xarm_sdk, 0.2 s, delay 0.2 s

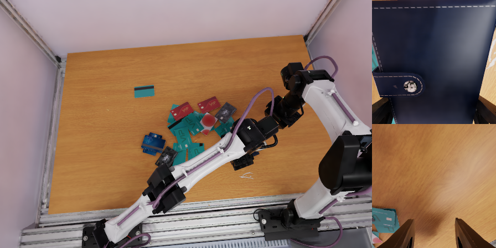R 328 -292 93, -11 14 -98, -82 -58 1, 37. L 234 -140 77, 5 -3 -100, -97 -25 -4, 75. Camera 68 32 864, 34 -1 -94, -9 -100 -2
right.set_servo_cartesian([328.0, -292.2, 92.7, 179.7, 10.4, -54.7])
right.set_gripper_position(341)
left.set_servo_cartesian([233.5, -139.9, 77.4, -177.4, -2.5, -75.5])
left.set_gripper_position(680)

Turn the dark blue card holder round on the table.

right.set_servo_cartesian([328.0, -292.3, 92.6, 179.7, 10.4, -54.6])
right.set_gripper_position(337)
left.set_servo_cartesian([237.0, -160.4, 71.9, -173.0, -3.9, -100.4])
left.set_gripper_position(630)
